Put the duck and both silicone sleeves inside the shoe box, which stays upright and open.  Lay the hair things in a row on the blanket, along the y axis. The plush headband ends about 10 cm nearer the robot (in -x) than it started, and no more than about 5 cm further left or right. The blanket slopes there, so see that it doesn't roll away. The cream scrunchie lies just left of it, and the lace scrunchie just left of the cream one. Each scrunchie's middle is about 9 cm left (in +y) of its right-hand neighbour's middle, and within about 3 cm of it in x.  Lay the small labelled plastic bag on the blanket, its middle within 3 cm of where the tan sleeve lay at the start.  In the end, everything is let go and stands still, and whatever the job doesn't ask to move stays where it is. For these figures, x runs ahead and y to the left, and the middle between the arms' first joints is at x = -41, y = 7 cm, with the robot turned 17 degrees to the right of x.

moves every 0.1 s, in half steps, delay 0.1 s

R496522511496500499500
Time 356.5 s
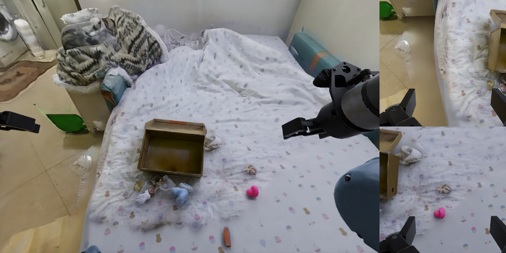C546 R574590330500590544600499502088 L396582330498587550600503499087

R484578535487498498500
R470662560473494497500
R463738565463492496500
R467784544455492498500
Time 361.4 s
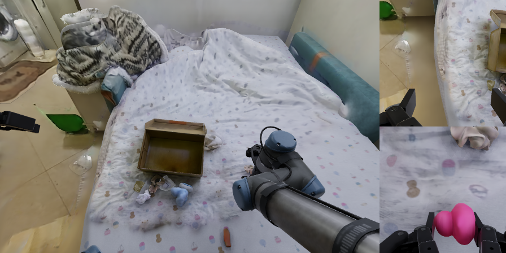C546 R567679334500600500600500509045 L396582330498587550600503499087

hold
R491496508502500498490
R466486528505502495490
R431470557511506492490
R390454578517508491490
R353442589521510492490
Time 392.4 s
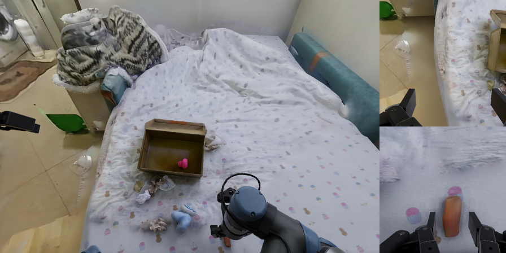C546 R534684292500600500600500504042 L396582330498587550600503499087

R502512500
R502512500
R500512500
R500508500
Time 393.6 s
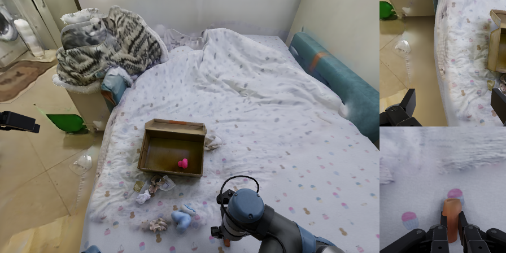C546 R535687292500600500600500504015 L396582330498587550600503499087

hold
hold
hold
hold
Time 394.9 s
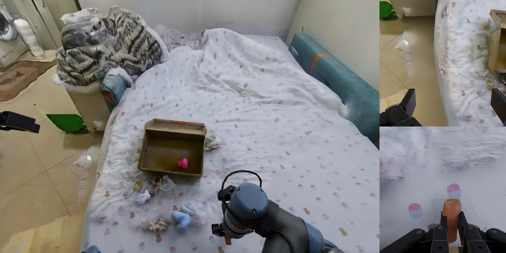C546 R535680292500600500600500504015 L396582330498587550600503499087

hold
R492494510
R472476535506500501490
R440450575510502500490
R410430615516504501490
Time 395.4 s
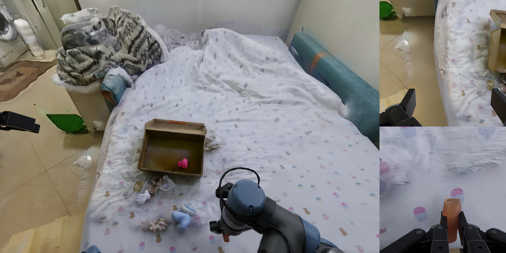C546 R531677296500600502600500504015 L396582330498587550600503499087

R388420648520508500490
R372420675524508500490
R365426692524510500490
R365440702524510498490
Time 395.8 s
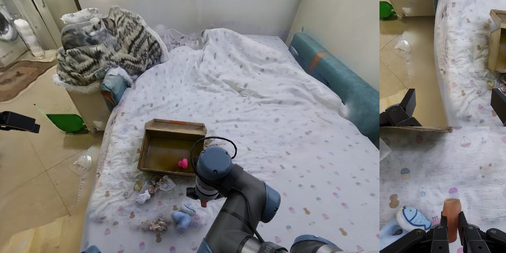C546 R511663323500599515600500499015 L396582330498587550600503499087

R374456699524510498490
R388472686522510498490
R409486662518508499490
R433496627514508500490
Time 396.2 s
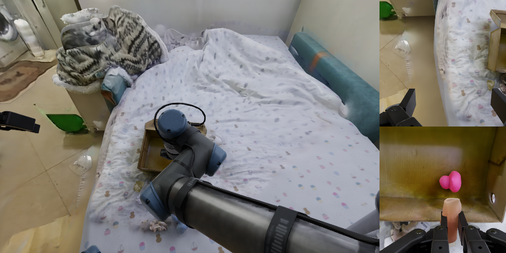C546 R489655358502596529600500493015 L396582330498587550600503499087

R459500580510504498490
R484502535
R497502509
hold
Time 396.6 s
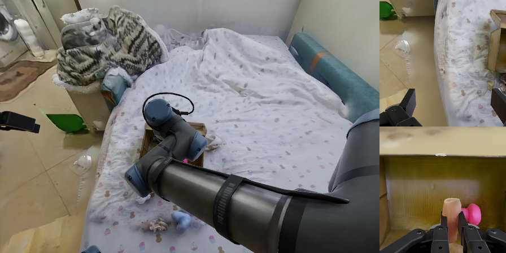C546 R482655371503594534600500491014 L396582330498587550600503499087

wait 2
R498534514
R493608544
R497676565
R504670556
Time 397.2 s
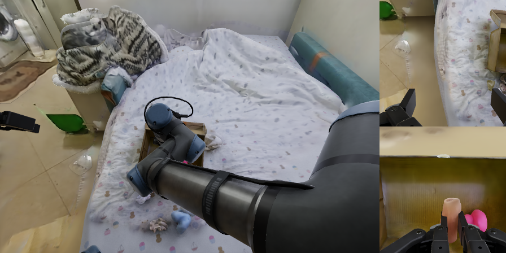C546 R481665376503594534600500491014 L396582330498587550600503499087

R507594527
R503526506
R500500500
hold
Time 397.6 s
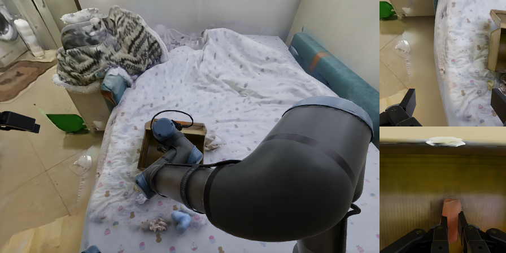C546 R482682381504594534600500491014 L396582330498587550600503499087

hold
R500498500500500500527
R500498500500500500527
R498498500500500500527
R498498500500500500516
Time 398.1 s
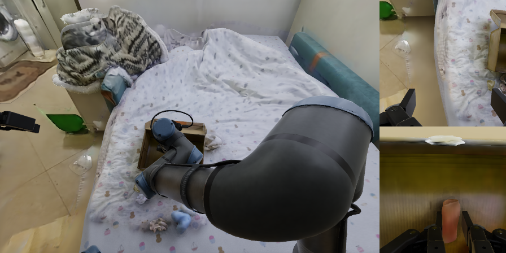C546 R482682381504594534600499491031 L396582330498587550600503499087

hold
hold
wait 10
R498468490
R496396466
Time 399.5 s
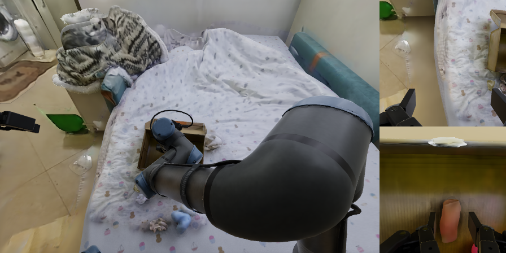C546 R481682381504594534600499491041 L396582330498587550600503499087

R498332441
R504340440
R504412467
R503476491
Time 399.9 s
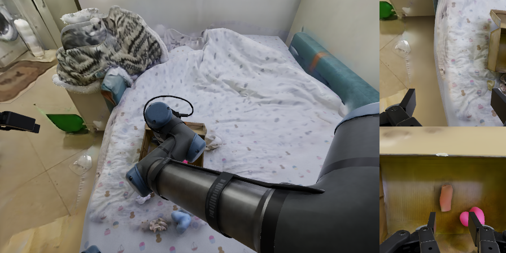C546 R481657372504594534600500491041 L396582330498587550600503499087

hold
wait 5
R516492497
R561468489498502500500
R625436472496502501500
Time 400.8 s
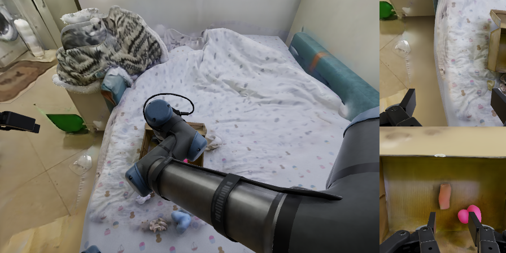C546 R483655372504594534600499491041 L396582330498587550600503499087

R682412452492504501500
R715406428492504499500
R725414406492504499500
R714430388492502501500
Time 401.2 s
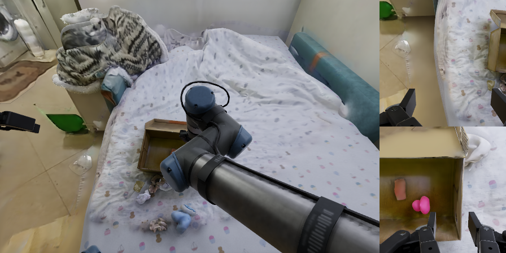C546 R515641362504595530599499488041 L396582330498587550600503499087

R685450384492502503500
R641470400494502503500
R588486432
R539496467
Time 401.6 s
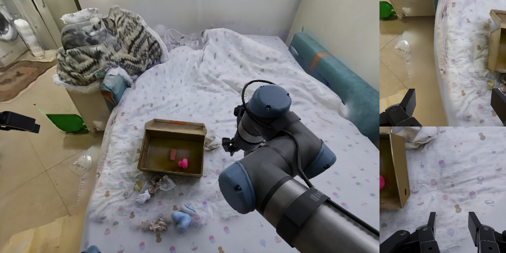C546 R546632344503597526599500487041 L396582330498587550600503499087

R510500490
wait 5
L501512508498502498500
L507546527491504495500
L518598558482510491500
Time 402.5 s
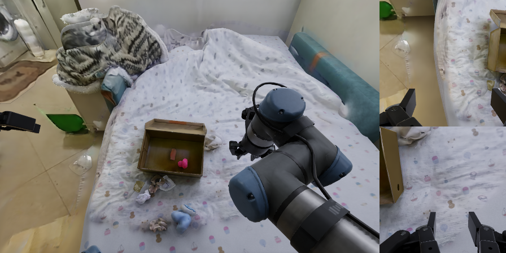C546 R549632341503597526599500487041 L396583330499587549600503498087

L540654580474514490500
L572700587468518489500
L607736577462520492500
L637754551461522497500
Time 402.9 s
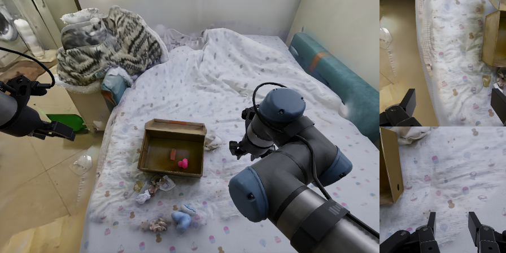C546 R549632341503597526599500487041 L405611344508594534599496489087

L656758520460524503500
L655742483465522508500
L637710460470520511500
L607662449477516510500
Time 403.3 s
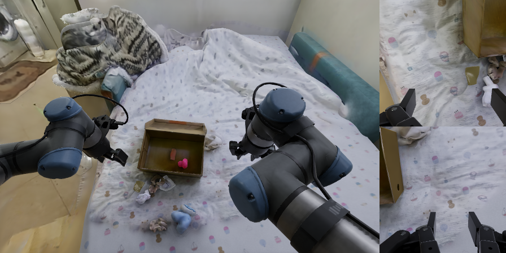C546 R549632341503597526599500487041 L431655347509599510597494477087

L566602460485512507500
L529546479492504503500
L507512495
hold
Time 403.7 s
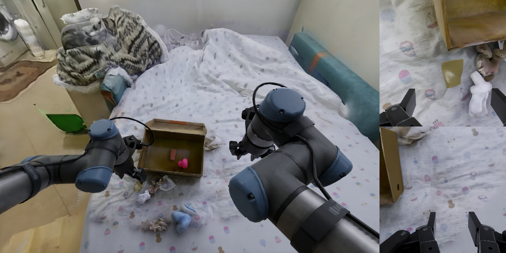C546 R549632341503597526599500487041 L442673340505600501596495471087

hold
hold
hold
L502510500501504508480
L506522497502508514480
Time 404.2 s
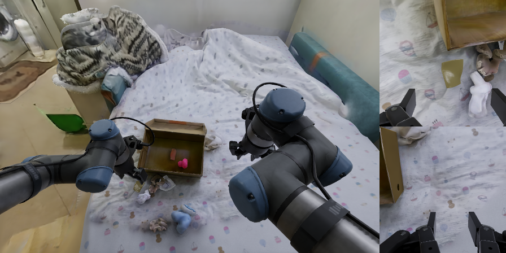C546 R549632341503597526599500487041 L443673340504600501596496471087

L508530497503512520460
L507532495501510518476
L506532497500506514477
L504532497501504508492
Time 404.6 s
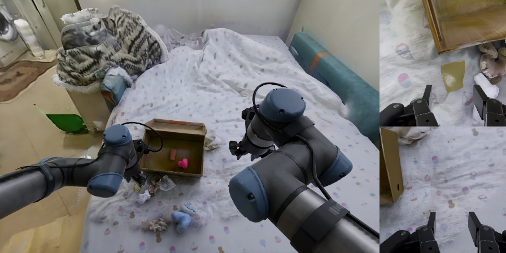C546 R549632341503597526599500487041 L444678340494600503594507466049

L500532498
L498532498
L498532500
L496532501
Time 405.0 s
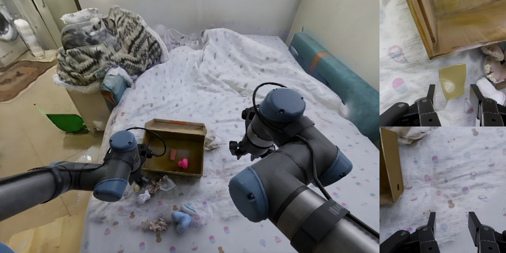C546 R549632341503597526599500487041 L444683340492600503593509464043

L498526498
L498520498
L500512498
L498512500
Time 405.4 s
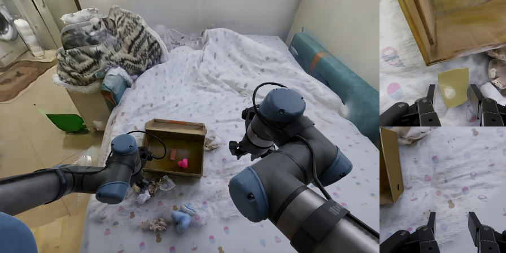C546 R549632341503597526599500487041 L444687340492600503593509465043

L498508498
L498506498
hold
hold
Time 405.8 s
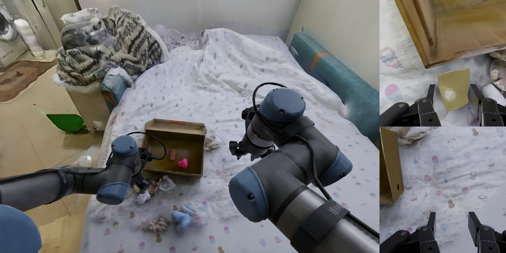C546 R549632341503597526599500487041 L443689340492600503593509464043

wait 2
L500500500500500500465
L500500500500500500465
L500500500500500500467
L501496496498500498478
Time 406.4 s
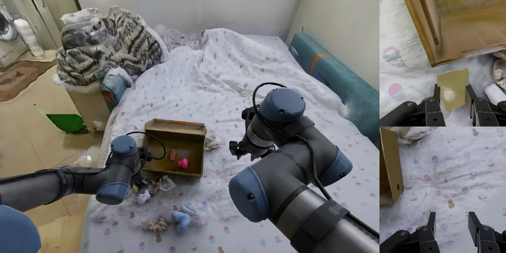C546 R549632341503597526599500487041 L442688340491600504593510465030

L506500497498500498478
L500500500500500500478
L500500500
hold
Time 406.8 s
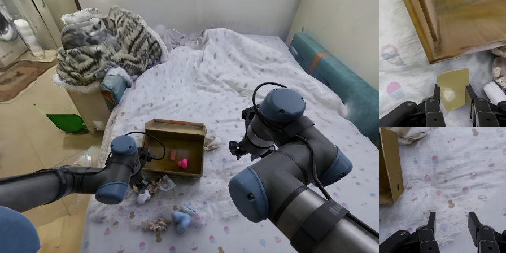C546 R549632341503597526599500487041 L443688340491600503593509465030

hold
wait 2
L504494499
L508490499
L508480499
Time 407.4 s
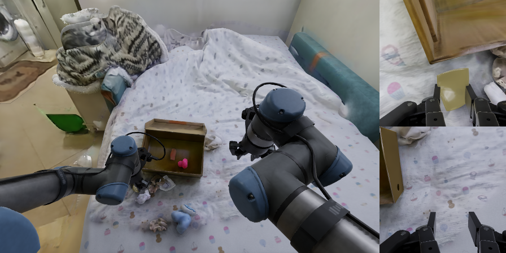C546 R549632341503597526599500487041 L443688340491600503593510465030

L506474501
L503468504
L503468504
L503468504
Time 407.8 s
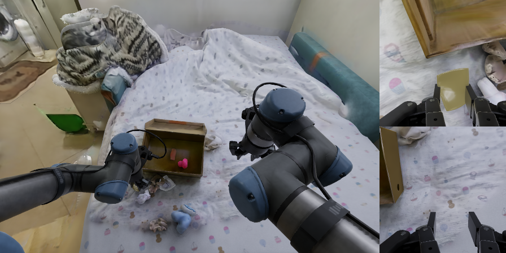C546 R549632341503597526599500487041 L444684339491600503593509465030

L502468502
L502468502
L502468502
L503468504
